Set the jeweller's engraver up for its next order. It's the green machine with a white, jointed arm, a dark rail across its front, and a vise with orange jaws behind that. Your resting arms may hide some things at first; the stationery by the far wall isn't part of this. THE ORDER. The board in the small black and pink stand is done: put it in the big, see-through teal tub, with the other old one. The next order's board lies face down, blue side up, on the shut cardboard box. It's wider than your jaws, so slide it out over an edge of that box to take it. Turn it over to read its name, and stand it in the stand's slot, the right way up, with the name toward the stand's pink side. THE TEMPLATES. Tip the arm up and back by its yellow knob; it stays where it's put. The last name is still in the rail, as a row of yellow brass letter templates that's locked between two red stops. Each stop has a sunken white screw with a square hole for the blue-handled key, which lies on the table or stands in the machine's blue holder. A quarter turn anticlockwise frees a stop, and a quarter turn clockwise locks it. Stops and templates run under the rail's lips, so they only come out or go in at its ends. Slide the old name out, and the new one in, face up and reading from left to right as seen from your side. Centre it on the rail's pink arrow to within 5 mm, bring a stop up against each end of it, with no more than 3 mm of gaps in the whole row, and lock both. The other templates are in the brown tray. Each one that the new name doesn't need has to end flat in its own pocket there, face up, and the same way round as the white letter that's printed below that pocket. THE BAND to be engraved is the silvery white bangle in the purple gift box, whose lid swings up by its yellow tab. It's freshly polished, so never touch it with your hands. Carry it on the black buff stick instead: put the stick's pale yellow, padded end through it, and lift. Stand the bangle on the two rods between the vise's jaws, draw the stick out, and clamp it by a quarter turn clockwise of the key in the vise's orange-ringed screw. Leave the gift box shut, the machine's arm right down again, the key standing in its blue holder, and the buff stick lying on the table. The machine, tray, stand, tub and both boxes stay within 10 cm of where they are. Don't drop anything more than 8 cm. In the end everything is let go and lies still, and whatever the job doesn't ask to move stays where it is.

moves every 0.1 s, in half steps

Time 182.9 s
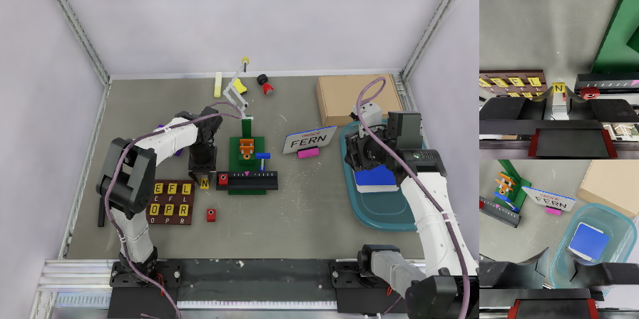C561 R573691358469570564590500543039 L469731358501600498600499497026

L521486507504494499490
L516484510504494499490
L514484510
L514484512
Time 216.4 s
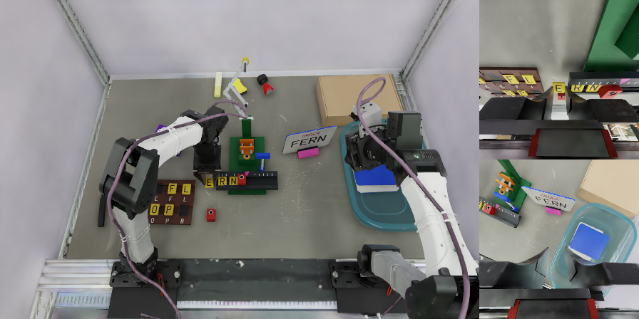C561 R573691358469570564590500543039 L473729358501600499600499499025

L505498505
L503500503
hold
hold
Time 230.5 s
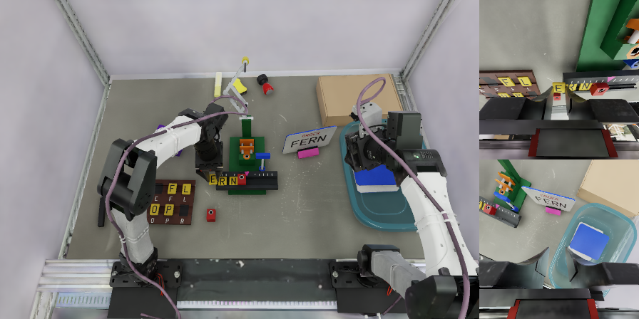C561 R573691358469570564590500543039 L476728360507600502600493501025

L477510494498498516490
L477510494498498516490
L477510494498498516490
L477510494498498516490
L477510494498498516490
L477512494497500514490
L477510494497500514490
L477510494497500514490
L477510494497500514490
L477510494497500514490
L475512492497500514490
L473512491497500514490
L471512491497500514490
L469514490497500514490
L470514488497500514490
L470514488497500514490
L470514488497500514490
L470514488497500514490
L470514488497500514490
L470514488497500514490
L470514488497500514490
L470514488497500514490
L470514488497500514490
L470512488497500514490
L470514488497500514490
L470514488497500514490
L470514488497500514490
L472512489496500516490
L474512489496498516490
L478512490496498516490
L480510491496498516490
L479510493496498516490
L477510492496498516490
L477510494496498516490
L475512494496498516490
L477510494496498516490
L477510494496498516490
L477510494496498516490
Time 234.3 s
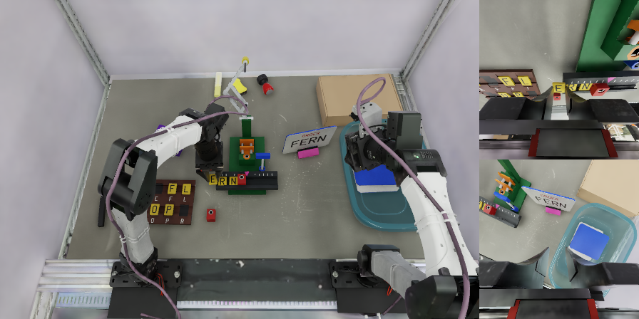C561 R573691358469570564590500543039 L476728360506600502600494501025

L475512494496498516490
L475512494496498516490
L477512494496498516490
L477510492496500516490
L477510494496500516490
L475510494496498516490
L473512493496498516490
L471512493496498516490
L469512490496500516490
L469512490496500516490
L470512488496500516490
L470512488496500516490
L470512488496500516490
L470514488496500516490
L470514488496500516490
L470512488496500516490
L470512488496500516490
L470512488496500516490
L470514488496500516490
L470512488497500514490
L470512488497500514490
L472512489497500514490
L472512489497500514490
L468512488497500514490
L466514487496500516490
L466514487496500516490
L466514487496500516490
L466514487497500514490
L466514487497500514490
L466514487496500516490
L466514487496500516490
L466514487497500514490
L466514487497500514490
L466514487496500516490
L466514487496500516490
L466514487497500514490
L466514487496500516490
L466514487496500516490
L464514487496500516490
L462514486496500516490
L462512486496500516490
L462512486496500516490
L462512486496500516490
L462514486496500516490
L462514486496500516490
L462512486496500516490
L462512486496500516490
L462512486496500516490
L462512486496500516490
L462512486497500514490
L462512486496500516490
L462514486496500516490
L462512486496500516490
L500500500500500500490
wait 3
L498498500
L499494498499500504490
L497484495498500510490
L496476491496500516490
L479476493496500516490
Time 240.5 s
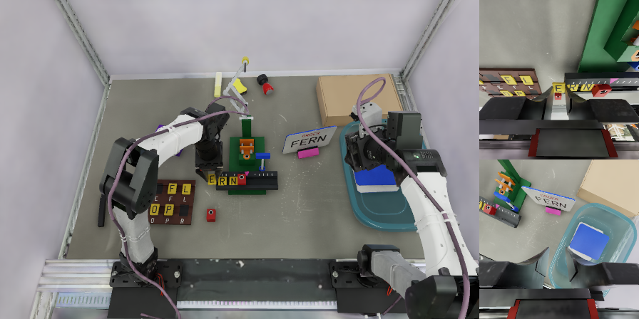C561 R573691358469570564590500543039 L474728360502600500600498501025

L471476493497500512490
L464476497
L463478501
L467480502
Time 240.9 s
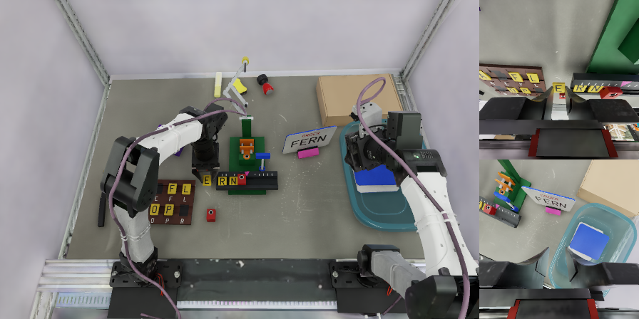C561 R573691358469570564590500543039 L470729360497600498600504502025

L476478498
L490474498505502495490
L500470500508502494490
L502470500508502494490
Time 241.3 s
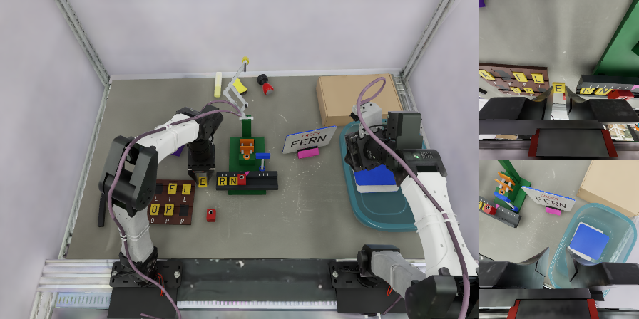C561 R573691358469570564590500543039 L467730359495600496600505502025

L503468503508502494490
L503466503508502494490
L503468503508502494490
L504474501505500495490
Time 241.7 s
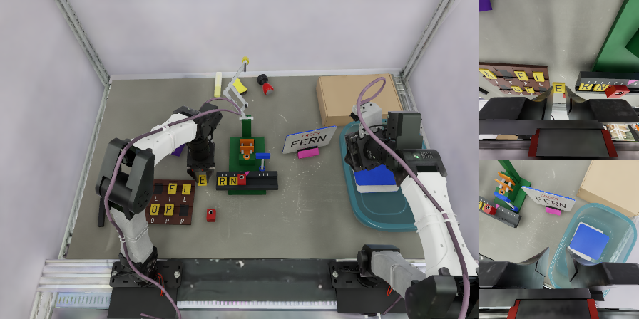C561 R573691358469570564590500543039 L467727359497600500600503502025

L502486499
hold
L501504496
L502504499
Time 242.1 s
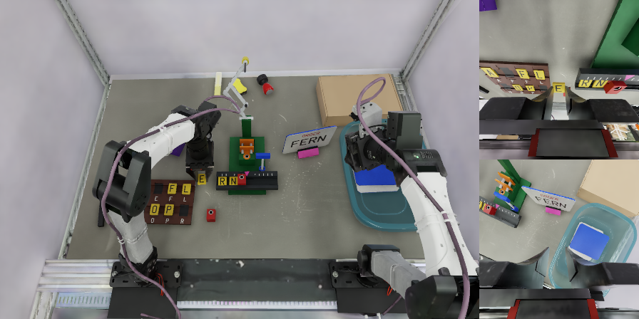C561 R573691358469570564590500543039 L467725359497600500600503501025

L502504500
L501504502
L501504502
L501504502
L501504502
L501504502
L501504502
hold
L500500500
L500496500
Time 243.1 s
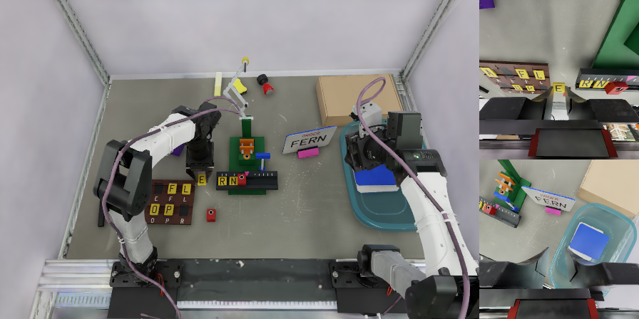C561 R573691358469570564590500543039 L467726359497600499600503502025

L500494500
L500494500
L500494500
L500496502
L501494502
L501494502
L502496500
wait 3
L502502499
L502506499
L508516500
L512526501499500498490
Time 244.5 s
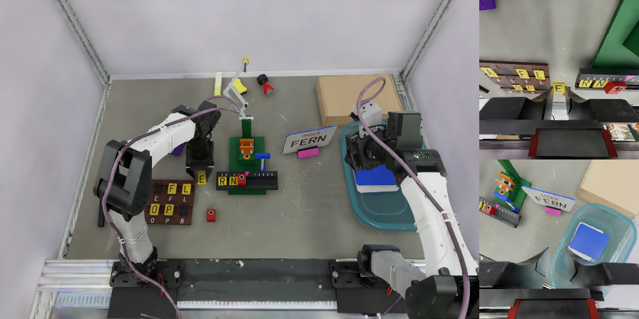C561 R573691358469570564590500543039 L467725359497600499600503502025

L520528501
L527532501
L525530498
L525526498
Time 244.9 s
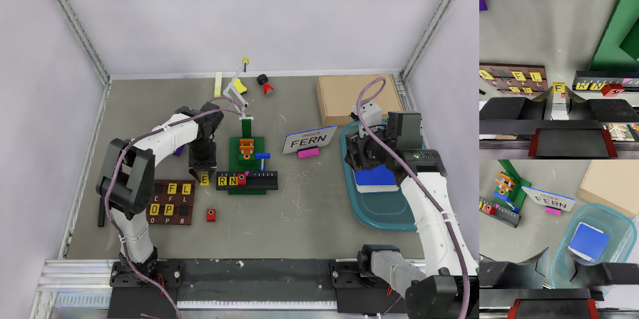C561 R573691358469570564590500543039 L469727359498600499600502502025

L518518501
L514514503
L512514503
L511514505
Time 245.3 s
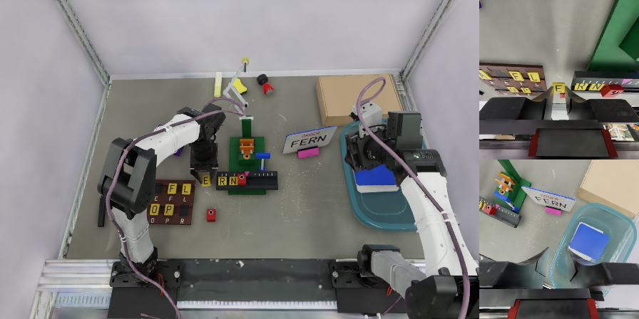C561 R573691358469570564590500543039 L470728359498600499600502502025

L509514504
L510512502
L506508501
L504502501
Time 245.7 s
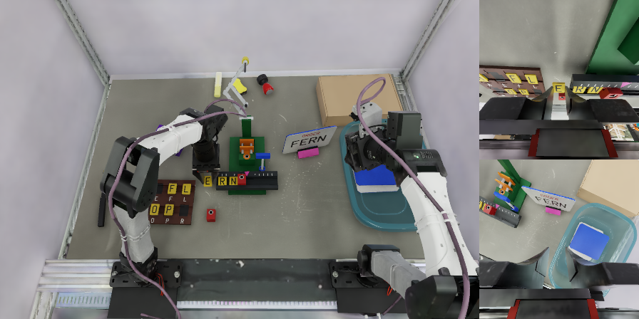C561 R573691358469570564590500543039 L471729359498600499600502502025

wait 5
L500500498
L504500499
L507500498
L511500499
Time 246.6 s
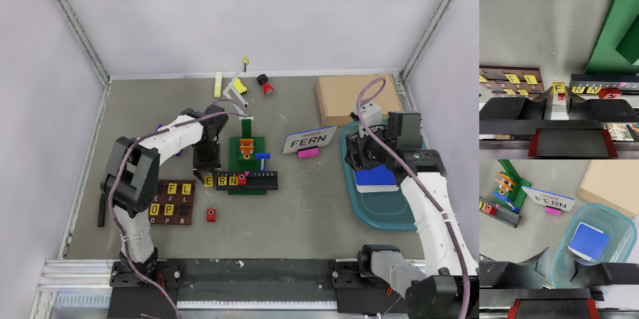C561 R573691358469570564590500543039 L472729359498600499600502502025

L513500499
L513500499
L512498501
L510498501
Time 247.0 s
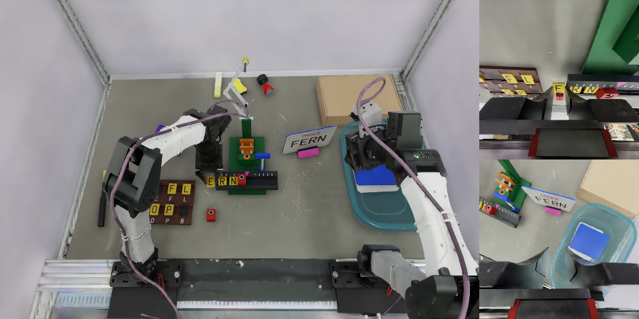C561 R573691358469570564590500543039 L474730359499600499600501502025

L510498501
L508498500
L509498498
L511498499
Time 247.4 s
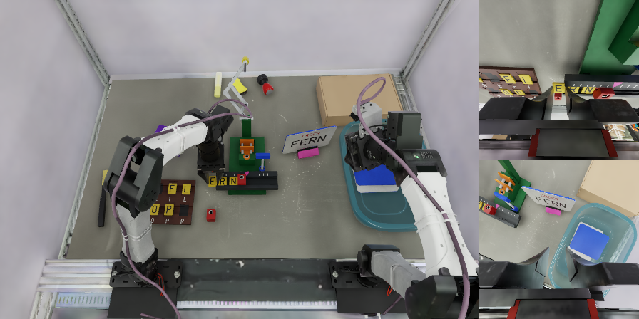C561 R573691358469570564590500543039 L475730359499600499600501502025

L513498499
L513498499
L512498501
L506498501
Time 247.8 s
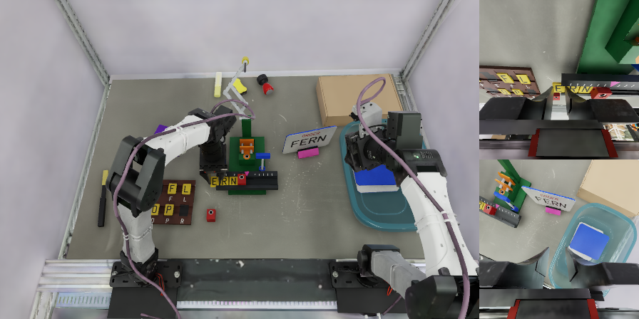C561 R573691358469570564590500543039 L477730359498600499600502502025

hold
hold
hold
L506498501
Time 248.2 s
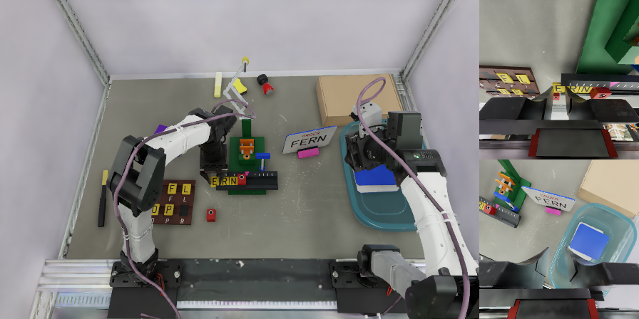C561 R573691358469570564590500543039 L477730359498600499600502502025

L508498502
L520498501
L529498501
L531498502
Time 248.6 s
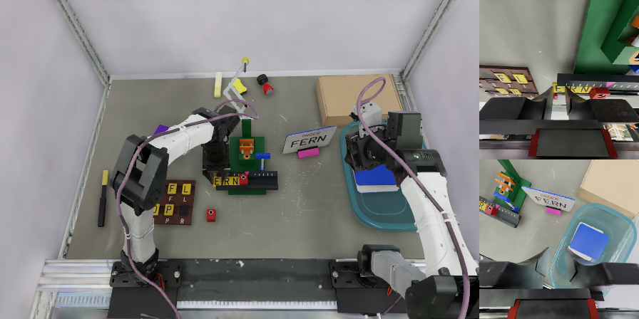C561 R573691358469570564590500543039 L479730359498600498600502502025

L531498502
L522498502
L516498502
L512498501
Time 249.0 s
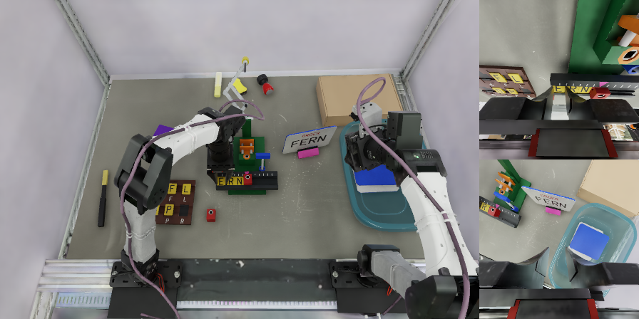C561 R573691358469570564590500543039 L482730359497600498600503502025

L508498502
L506500501
L506500501
L506500501500500498514
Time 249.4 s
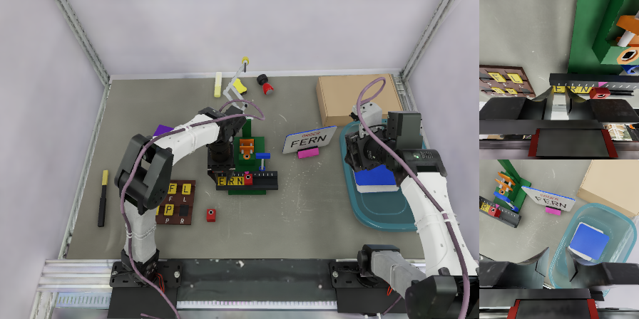C561 R573691358469570564590500543039 L482729359497600498600503502026

L506498501500500498510
L504500501500500498508
hold
hold
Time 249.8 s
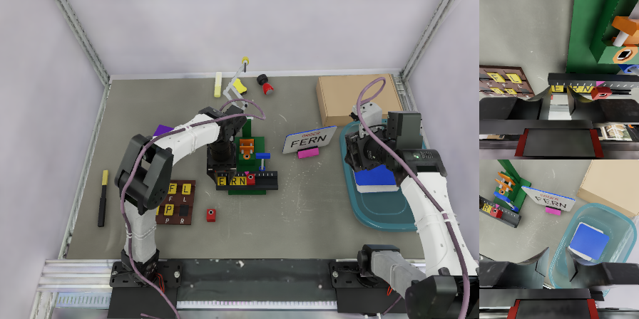C561 R573691358469570564590500543039 L483729359498600499600502502035

hold
L498498500
L498496500
L498482500
L498466500
L492448498
L483434496
L452436488497502503500
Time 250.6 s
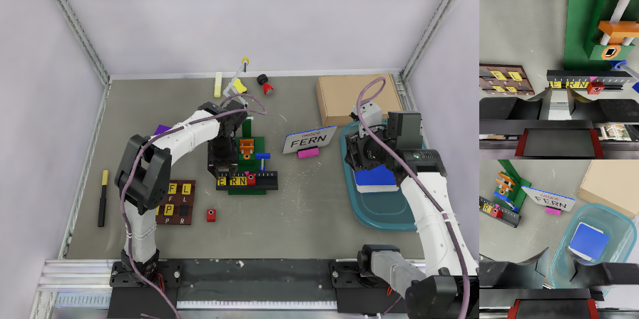C561 R573691358469570564590500543039 L484725360499600499600501502035

L423438485500504502500
L388454484500506500500
L359472485502508500500
L338504480500512502500
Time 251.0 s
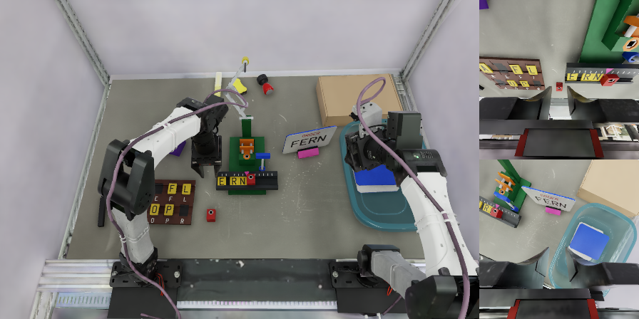C561 R573691358469570564590500543039 L470720359500600499600500504035

L335530483501516502500
L356550489504518501500
L378558494506518500500
L413550501509518498500
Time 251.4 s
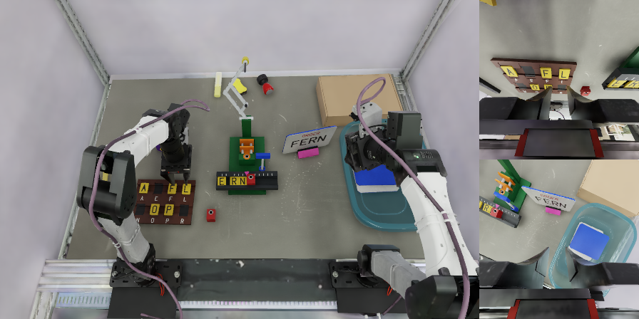C561 R573691358469570564590500543039 L448728357499600495600501503035

L437542505509518498500
L462524505509516498504
L476514504509512498500
L484506496504510499500
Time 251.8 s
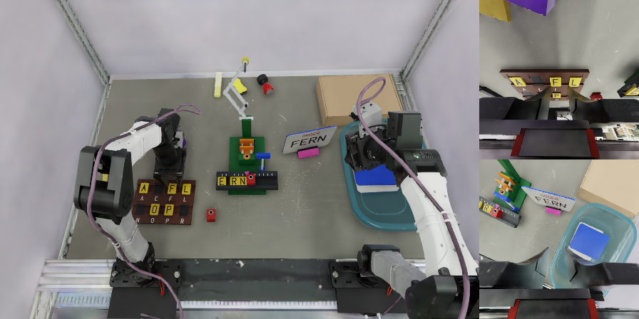C561 R573691358469570564590500543039 L444733358500600499600500497038

L487502493502506499500
L488498491
L486498488
L487498486
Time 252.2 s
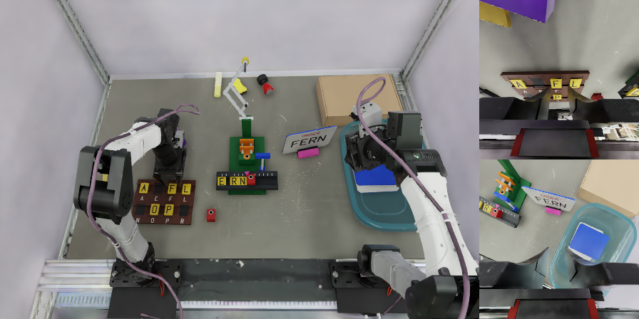C561 R573691358469570564590500543039 L443733358501600499600499496038

L489496487
L494494492
L499492498
L498496500
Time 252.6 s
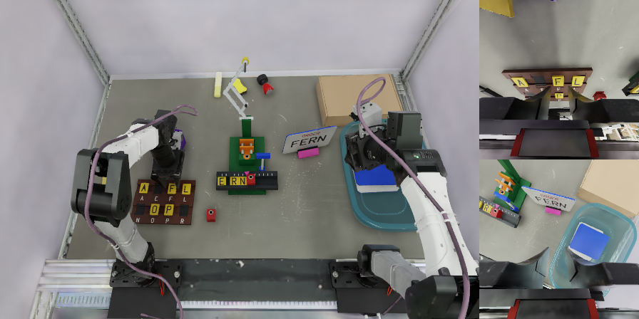C561 R573691358469570564590500543039 L442732357501600500600499495038

hold
L499502498
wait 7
L500504498504500501500
L498506500508498500500
L498508501512498501500
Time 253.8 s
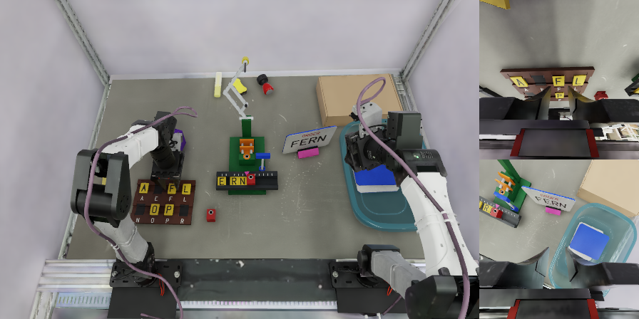C561 R573691358469570564590500543039 L442734356501600499600499495038

L498502508516498500500
L499494518518498501500
L501492521516498500500
L501496519513498499500
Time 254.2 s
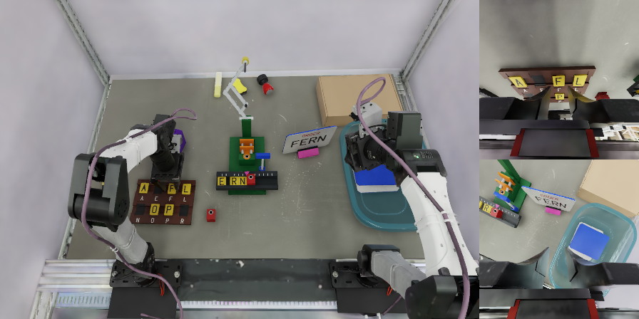C561 R573691358469570564590500543039 L442734356502600503600499495038

L500502515510498501500
L501508513508498500500
L499512512506498500500
L501512513506498501500
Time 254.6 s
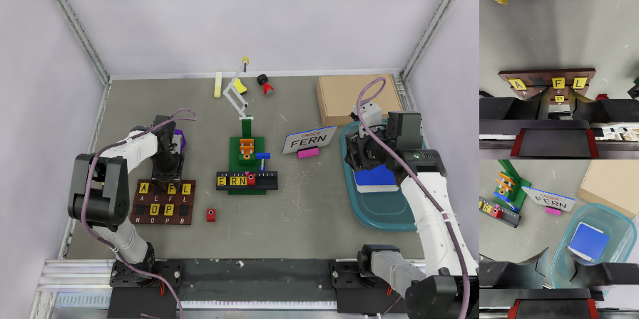C561 R573691358469570564590500543039 L442735356502600505600498495038

L499514510
L500514508
L499514506
L499512506
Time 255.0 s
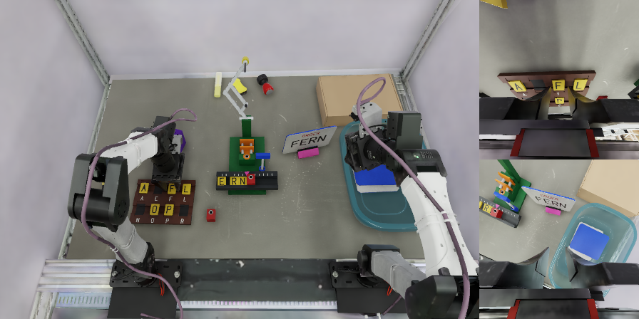C561 R573691358469570564590500543039 L442736357502600506600498495038

L499510506
L499508504
L499508504
L499508504
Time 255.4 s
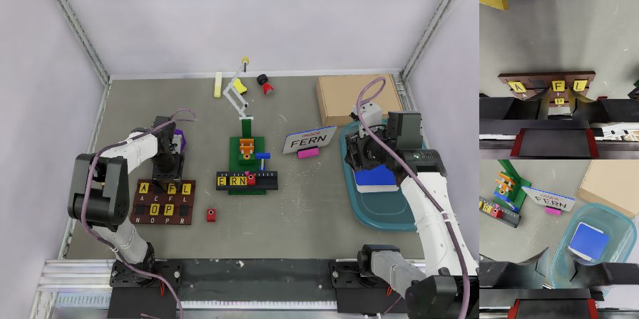C561 R573691358469570564590500543039 L442736357502600506600498495038

L500508502
L500508502
L498508500
L498504500
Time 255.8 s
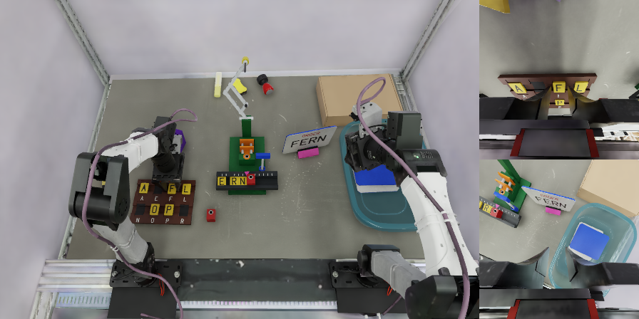C561 R573691358469570564590500543039 L442737357501600506600499496038

hold
hold
hold
L500500498500500498477
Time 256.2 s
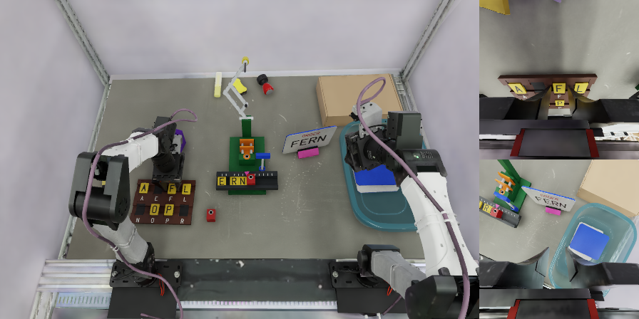C561 R573691358469570564590500543039 L442737357501600507600499496035

L500500498500500498477
L500500498500500498482
L502498499500502500490
L502498499500502500490
L500498500500500500490
L500496500
L500494500
L500480498
L500466498
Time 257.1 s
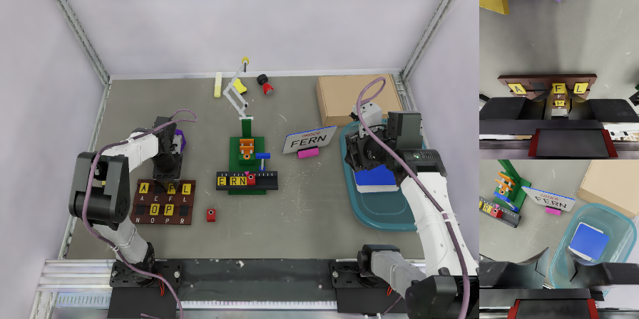C561 R573691358469570564590500543039 L442737357501600506600499496025

L508446500
L516428500
L544422505
L573426514506498500490
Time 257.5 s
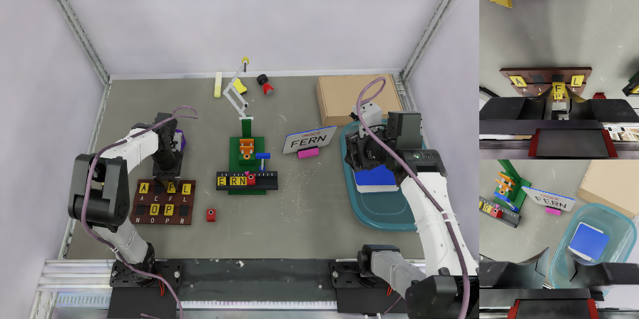C561 R573691358469570564590500543039 L444732357501600504600499496025

L599444515504496499490
L611460511504494499490
L600482511502490500490
L590504510500488502490
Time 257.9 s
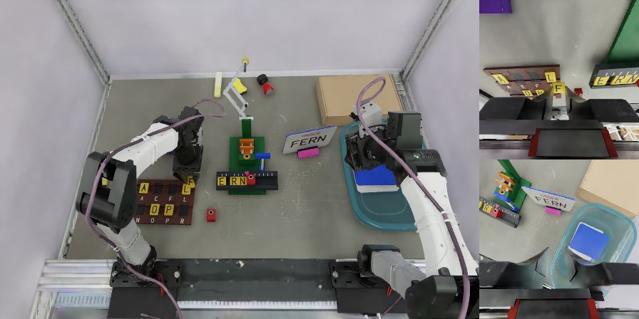C561 R573691358469570564590500543039 L461727358502600507600498494025

L569512511498488501490
L556510514500490502490
L545500518504492501490
L541492519506494500490
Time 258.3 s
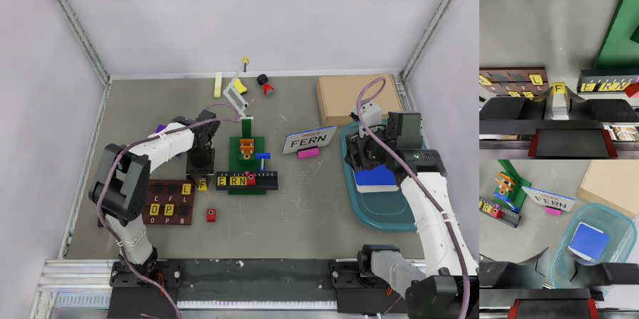C561 R573691358469570564590500543039 L468730357501600503600499497025

L532490519506496500490
L526490519506496500490
L518490519506496500490
L512490517506498500490
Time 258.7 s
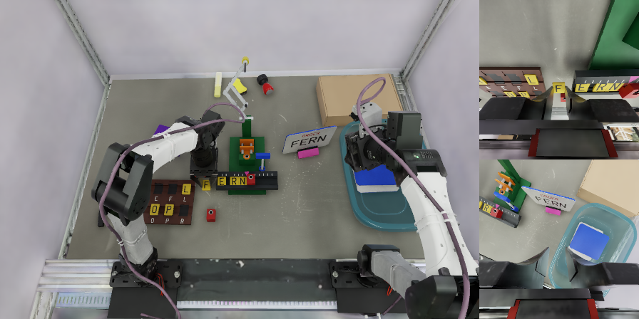C561 R573691358469570564590500543039 L470730357501600504600499498025

L512490517506498500490
L512490519
L512490517
L510490517
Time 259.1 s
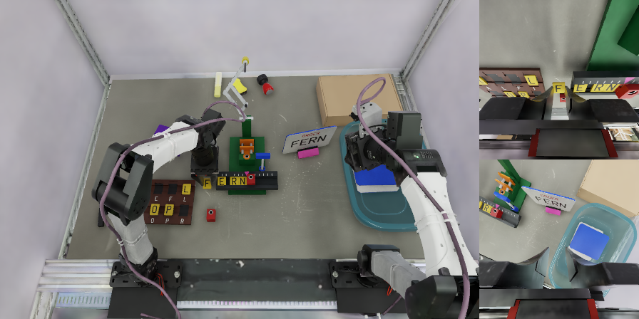C561 R573691358469570564590500543039 L471730358501600506600499499025

L506494510
L501498504
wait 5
L500500498
L502500499
L506500500
L509500498
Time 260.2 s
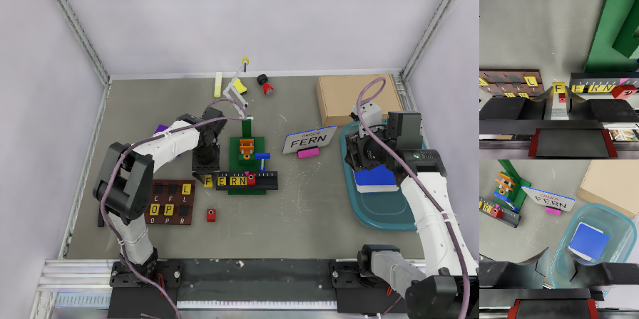C561 R573691358469570564590500543039 L472729359501600507600499499025

L511500499
L511502497
L511502499
L509502498
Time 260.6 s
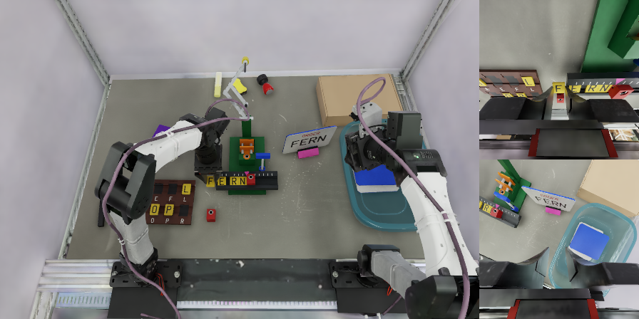C561 R573691358469570564590500543039 L474729360501600507600499499025

L509500498
L507500498
L507500498
L509500496
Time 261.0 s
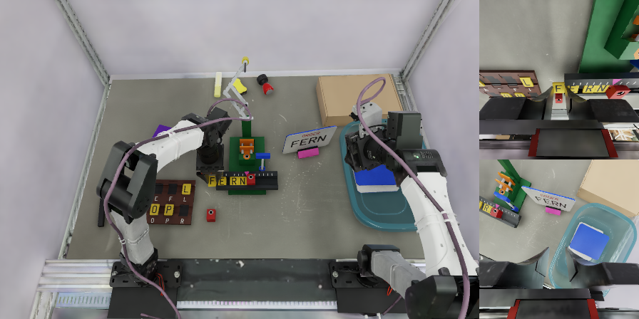C561 R573691358469570564590500543039 L475729360501600507600499499025

L509500496
L513500497
L513500497
L511500499
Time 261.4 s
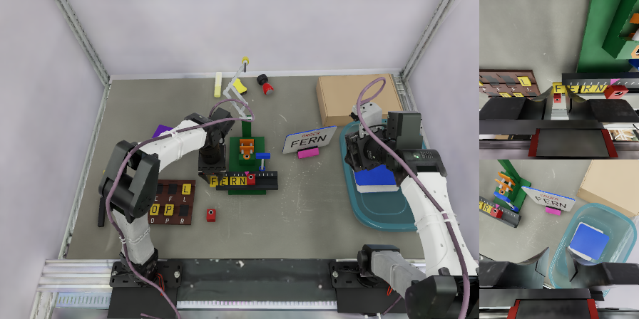C561 R573691358469570564590500543039 L476729359501600507600500499025

L507500498
hold
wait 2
L504500499
L509500498
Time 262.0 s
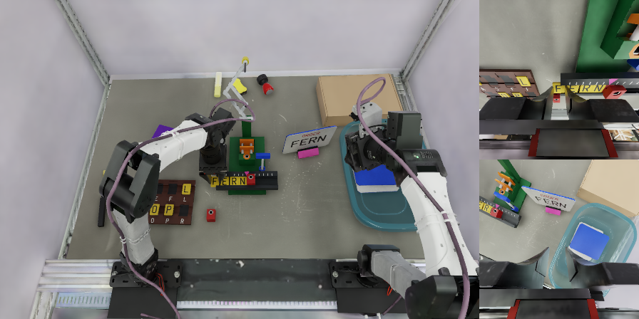C561 R573691358469570564590500543039 L477729359501600507600499499025

L519500499
L527500499
L527500499
L527500499
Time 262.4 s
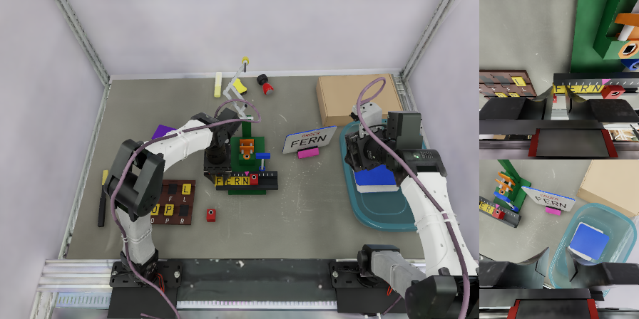C561 R573691358469570564590500543039 L481729359500600507600500498025

L519500499
L513500499
L506500500
hold
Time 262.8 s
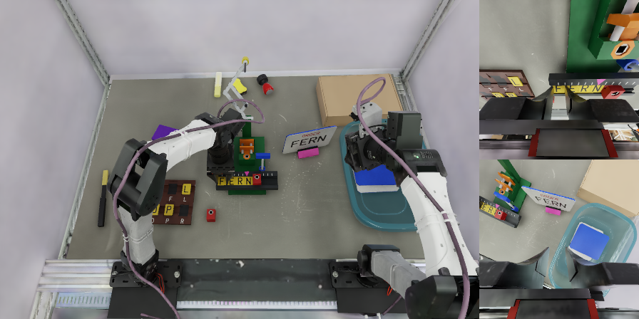C561 R573691358469570564590500543039 L482729359500600507600500499025

hold
hold
L502500499499500498514
L502500499499500498510
